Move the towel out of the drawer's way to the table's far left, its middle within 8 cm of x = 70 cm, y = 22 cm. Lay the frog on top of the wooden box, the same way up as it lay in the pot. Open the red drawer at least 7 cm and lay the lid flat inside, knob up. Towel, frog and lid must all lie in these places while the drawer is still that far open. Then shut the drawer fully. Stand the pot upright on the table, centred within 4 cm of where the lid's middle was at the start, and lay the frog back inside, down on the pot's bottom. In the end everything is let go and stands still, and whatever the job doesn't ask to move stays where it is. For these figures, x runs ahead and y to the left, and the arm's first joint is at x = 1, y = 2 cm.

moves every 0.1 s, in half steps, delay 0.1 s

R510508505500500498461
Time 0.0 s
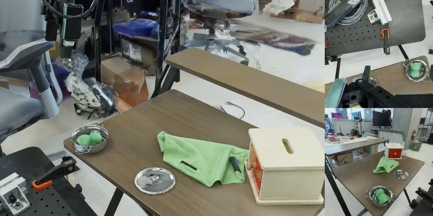C531 R449576434479598492450496587089e389473354

R522516509502498498461
R555540523502498494465
R586560536504496492475
R621584546503492490485
R645598555503490490500
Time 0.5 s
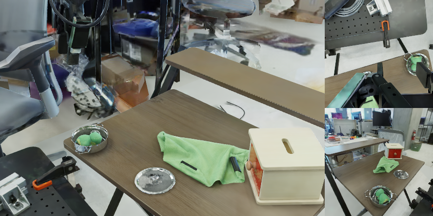C531 R457582438484599495450496586050e395473359

R659606562503490490500
R666610567503490490500
R666610571503488488500
R666610573503488488500
R660604574503488488500
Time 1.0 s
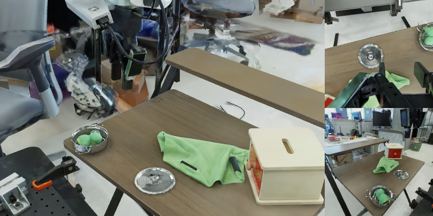C531 R484602448492600498446498584050e417477374

R658600572503490488500
R639586563503490490500
R623574554503490490500
R594552541502492492500
R572534532502494494500
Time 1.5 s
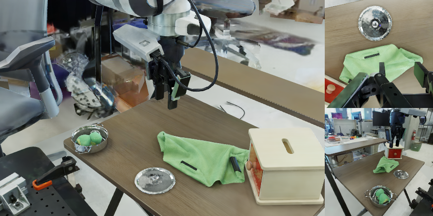C531 R505618458498600500442499582050e435487386

R549516521502494496500
R535504514500494496500
R524498507
R520494503
R518496501
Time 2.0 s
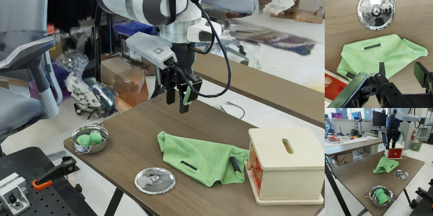C531 R509621460499600501442498581050e439491389

R516496501
R514498501
R510500499
R504500500
hold
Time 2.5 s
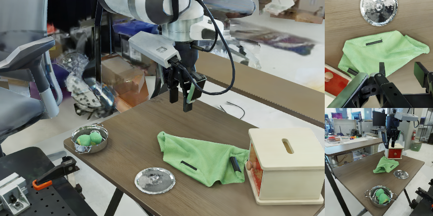C531 R511620461500600501440500580050e440491390

hold
hold
R498498498
R498498498
R498498498
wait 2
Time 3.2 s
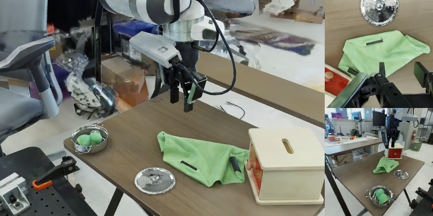C531 R512621461500600500440500580050e440492390

R500512500
R504524504
R513560509
R523592517
R533620524
R540636530
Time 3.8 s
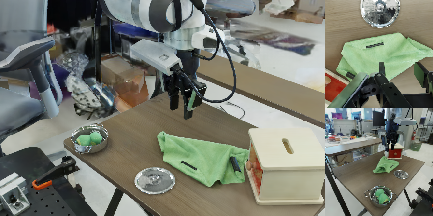C531 R512629461498600499440500580050e444497393

R536628530
R532614528504502496500
R523594525504502496500
R519578521504502494500
R515560517504502494500
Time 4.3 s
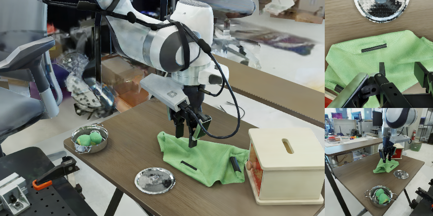C531 R515650463497600499440499580050e452509399

R513546515504502494500
R511532513504502494500
R509524514502502494500
R507524512502502494500
R507524510502502494500
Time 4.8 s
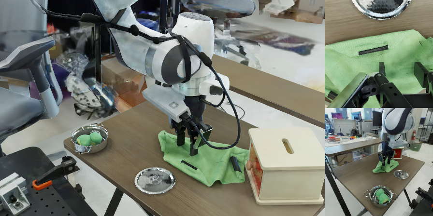C531 R516654463497600500440499580050e454513400

R507524510502502494500
R506524508502502494500
R506522508502502494460
R506522508502502494460
R506522508502502494460
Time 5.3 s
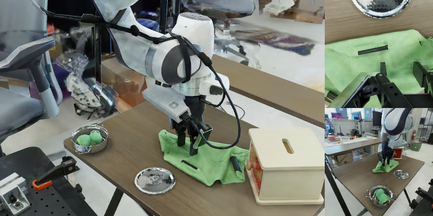C531 R516655464498600500439499580036e454513401

R506524504502502496464
R504522502502504496474
R496520500500502500485
R490516505500502500495
R490510509
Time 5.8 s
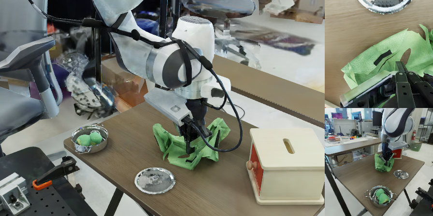C531 R518657463500600500440500580000e455515401

R488508509
R488508509
R490506509
R494498508
R494498506
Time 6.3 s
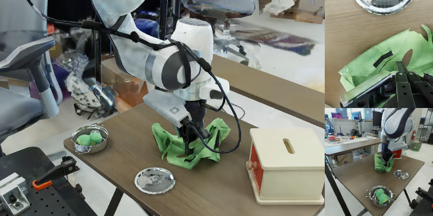C531 R517658464500600500440500580000e455515402

R496500504
hold
hold
hold
hold
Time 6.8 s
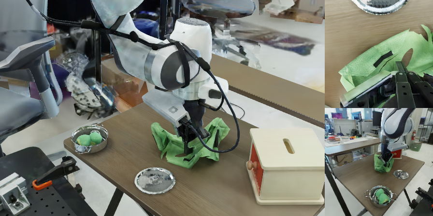C531 R517658465500600500440500580000e454516403

hold
R495500510
R489500523
R478502547
R471502568
R462502586
R459502594
R455502596
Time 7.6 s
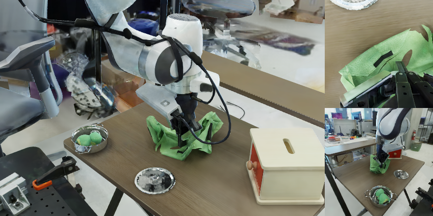C531 R512658477501600502440499580000e452517407

R457502596
R457502594
R459502594
R463502590
R466504586
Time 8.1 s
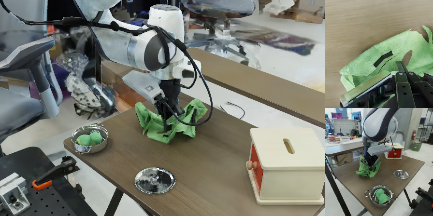C531 R502658495501600502440499580000e447523415

R475504565
R484504547
R495502524
R501502510
hold
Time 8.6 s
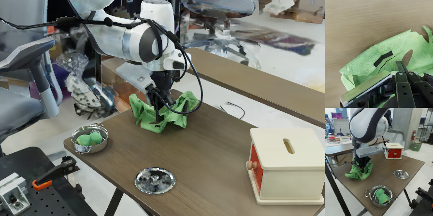C531 R498658504502600502440500580000e445527419

hold
hold
hold
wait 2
R500492498498502504540
R500482498498502504540
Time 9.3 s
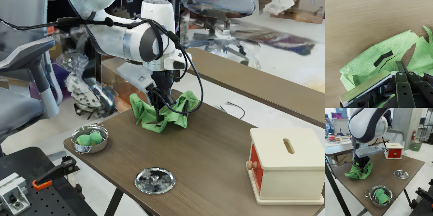C531 R499658505502600502440500580003e445527419

R500466496496500504540
R495456490496500504535
R493428488496500506525
R493400488496500506516
R483376483496500506506
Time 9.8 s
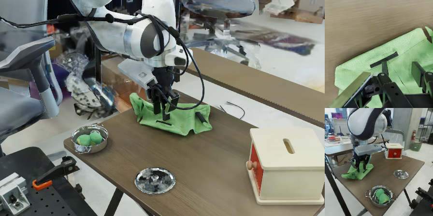C531 R500653506502600502440500580049e444525418

R473362477496500506500
R440384457496504506500
R413412436496508506500
R375450412496510506500
R353472400496512506500
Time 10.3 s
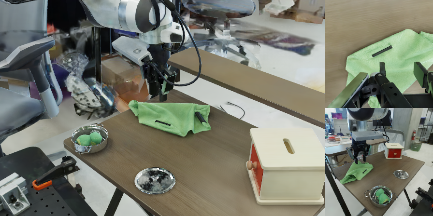C531 R493638503502600501442500582049e439513414

R336486390498514504500
R332486383500514504500
R342482384500514502500
R356478387500512502500
R381474400500512500500
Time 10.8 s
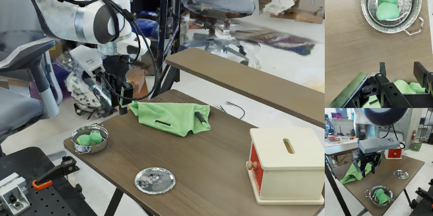C531 R465642489500600500449500586049e430500409

R403472413500510500500
R434472431500508500500
R457472446
R480472461
R490472470
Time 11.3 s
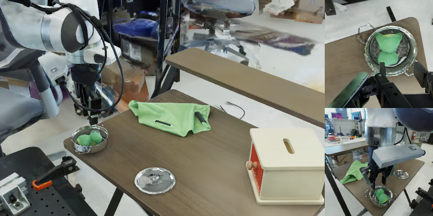C531 R452643481499600500452500588049e425493406

R497472478
R499474482
R499474484
R499474484
R499476484
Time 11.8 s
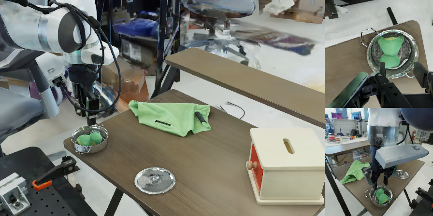C531 R451641479500600500453500588049e424492404

R497482488
R498490492
R498498496
hold
R498506502
